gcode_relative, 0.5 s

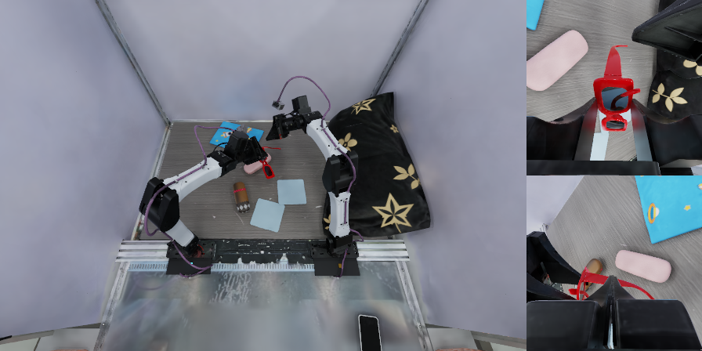R 452 -30 213, 17 87 -46, 72 -43 -55, 0. L 365 5 190, 67 -48 -56, -5 -79 61, 45. Camera -179 -15 954, 50 1 -87, 0 -100 -1

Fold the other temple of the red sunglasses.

T1 G91 G1 X-8.8 Y4.0 Z-14.0 A0.5 B-1.9 C0.3 S0.0
T2 G91 G1 X0.0 Y0.0 Z0.0 A0.0 B0.0 C0.0 S29.7
